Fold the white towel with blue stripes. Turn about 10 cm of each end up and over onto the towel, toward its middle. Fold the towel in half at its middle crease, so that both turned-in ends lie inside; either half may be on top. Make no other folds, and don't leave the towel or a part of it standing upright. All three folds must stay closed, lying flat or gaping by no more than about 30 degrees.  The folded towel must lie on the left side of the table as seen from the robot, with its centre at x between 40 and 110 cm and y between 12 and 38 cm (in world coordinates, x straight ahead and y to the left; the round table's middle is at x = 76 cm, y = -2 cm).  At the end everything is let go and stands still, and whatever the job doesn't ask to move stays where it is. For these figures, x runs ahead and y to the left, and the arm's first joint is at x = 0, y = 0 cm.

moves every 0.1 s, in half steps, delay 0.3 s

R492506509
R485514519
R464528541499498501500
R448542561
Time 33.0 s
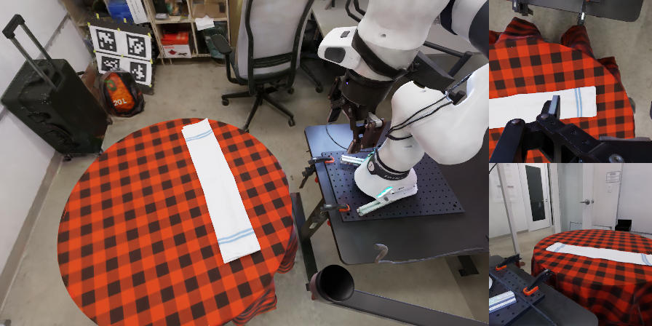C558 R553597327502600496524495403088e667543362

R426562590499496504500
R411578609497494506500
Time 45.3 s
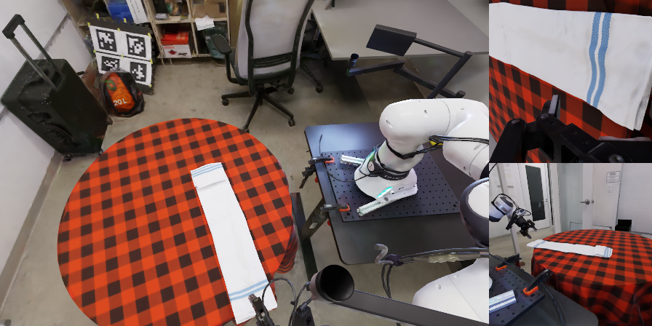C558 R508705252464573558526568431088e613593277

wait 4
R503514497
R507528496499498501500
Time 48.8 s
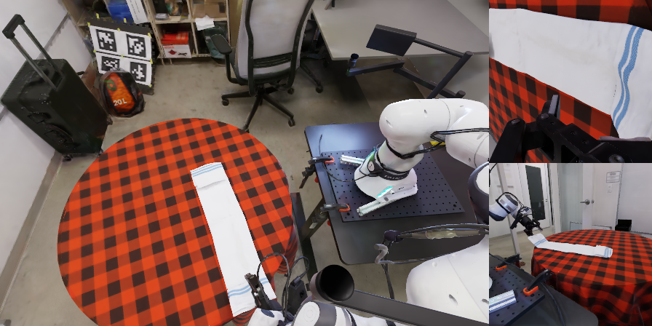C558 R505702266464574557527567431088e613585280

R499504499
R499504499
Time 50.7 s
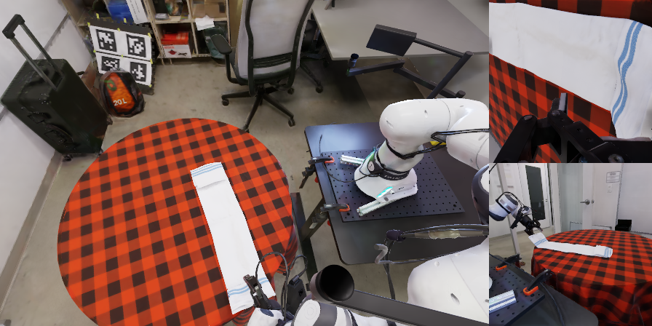C558 R504702265463575554528565429064e613584279

R527488501458502477460
R532488498457502476465
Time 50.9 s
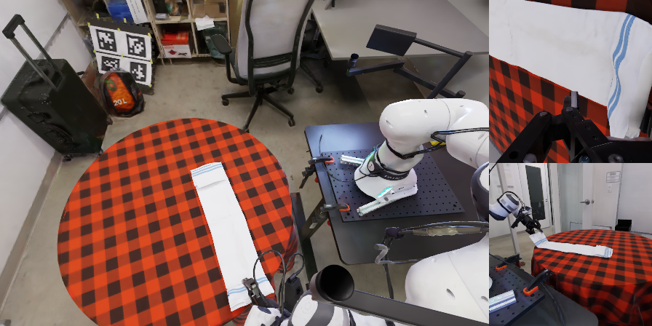C558 R502702265463579549529560425045e612583280

R535488495461502477475
R535488495463500478485
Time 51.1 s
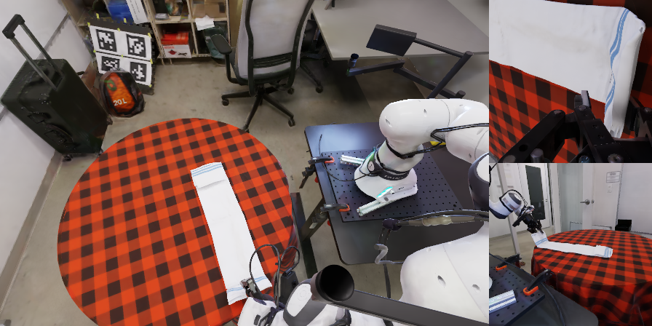C558 R501702265466584542531552421025e609579283

R538484483463500478493
R542478473461500480495
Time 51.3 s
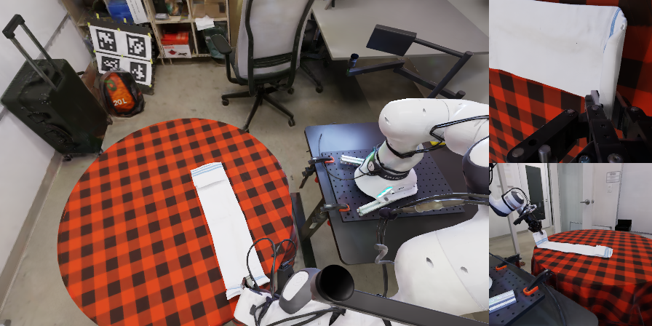C558 R501702265470589534533543416007e606574286

R546476461451500476495
R548472452443498473495
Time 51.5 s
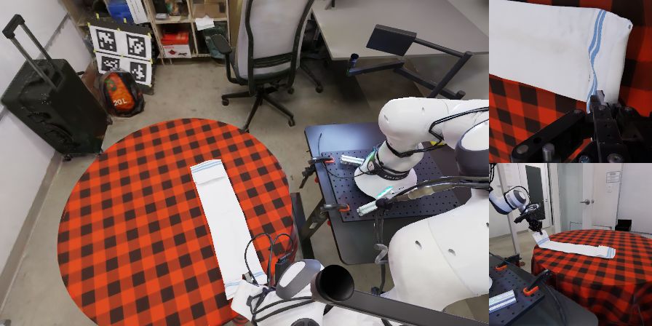C558 R502702264473592527534535413005e603570289

R545476455437498471495
R543476461434498471495
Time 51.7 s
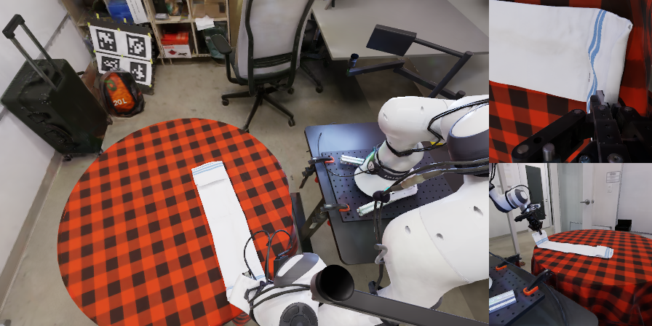C558 R503701262477596518535525410005e599567293

R539484471436498472495
R535490478437496473495
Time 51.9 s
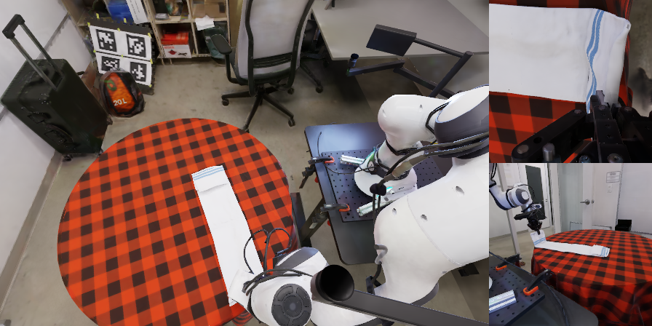C558 R505701258483599503536509407005e594563299

R528496491443496476495
R521500501448496479495
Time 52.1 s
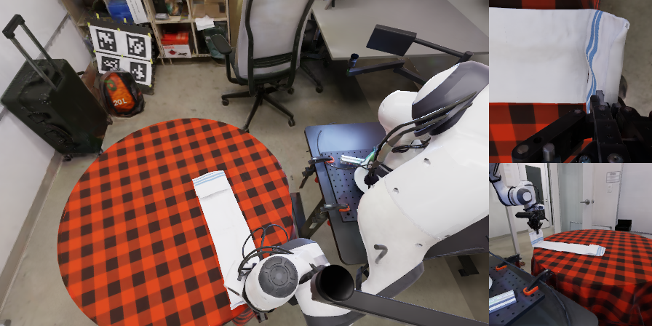C558 R506700256491599486536490407005e586560307

R520498502466498487495
R520496497480496492495
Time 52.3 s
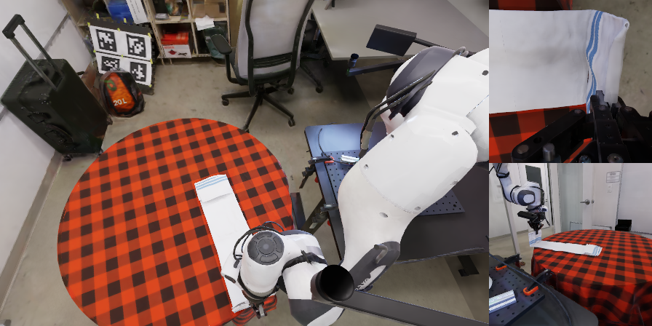C558 R507701255497595470535473410005e579559315

R524494487491496495495
R528494479496496496495
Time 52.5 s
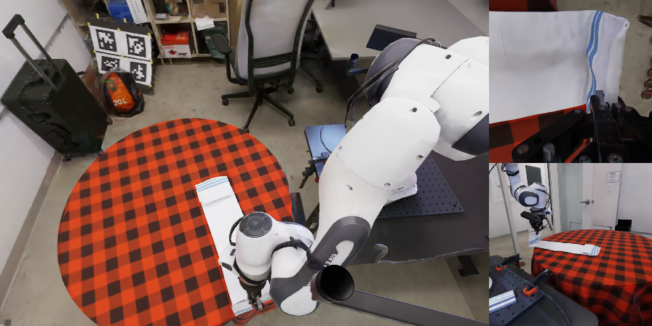C558 R506701257501591459533461414005e573559322

R526492481497496494495
R524494487
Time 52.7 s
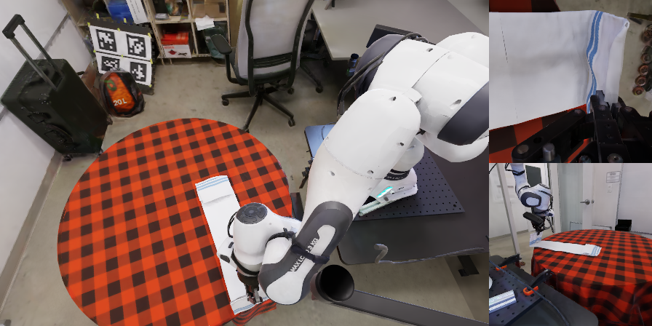C558 R506701257501590457533460415005e572559323

R517494494
R511494500
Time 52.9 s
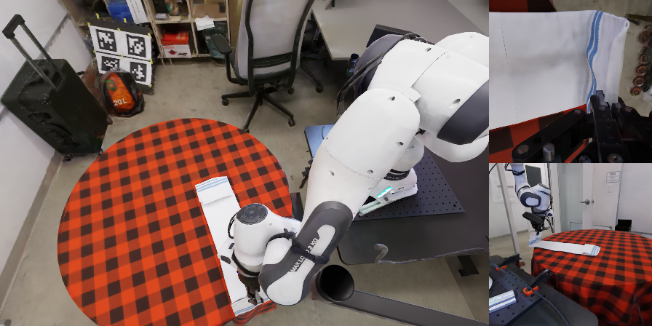C558 R507701256502590457534459415005e572559323

R506494503
R504494504
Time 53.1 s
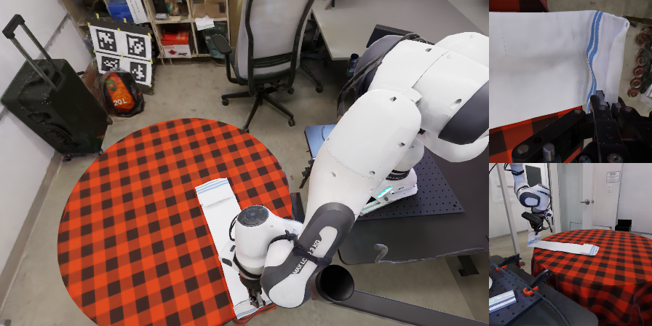C558 R508701255503590457534458416005e572559323

R503494506
R502494504
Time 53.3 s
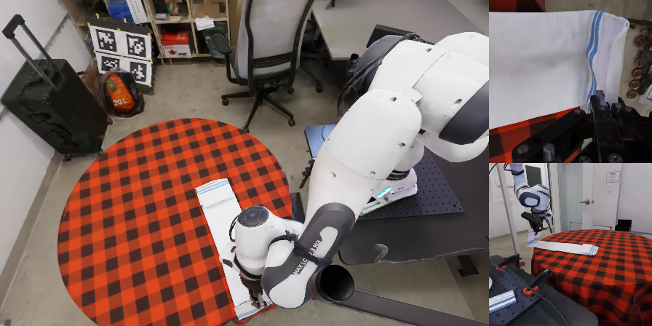C558 R509701255503590456534458416005e572559323

R502494504
R500496503
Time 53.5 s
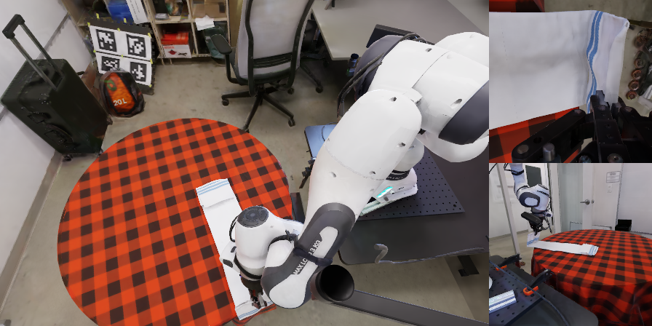C558 R509701255504590456534458416005e572559323

hold
hold
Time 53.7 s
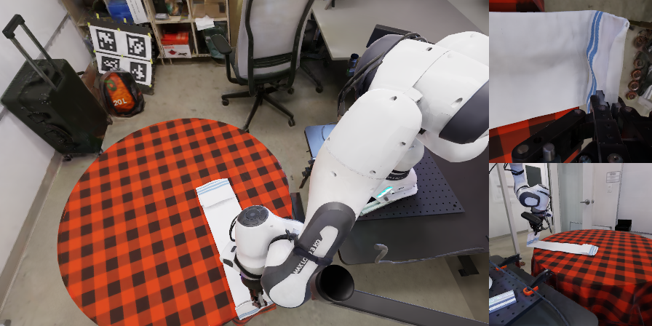C558 R509701255504590456534458416005e572558323

hold
hold
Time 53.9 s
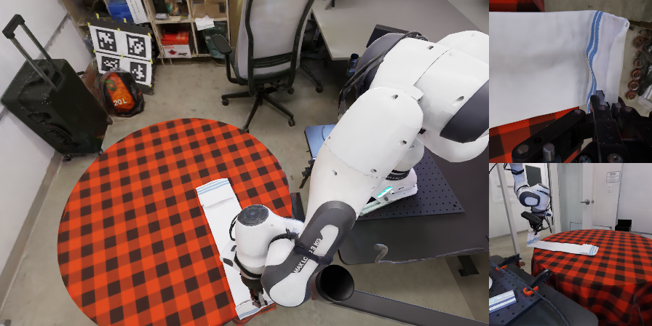C558 R509700255504590456534458416005e573558324

R499498501516502507540
R499494501531502513540
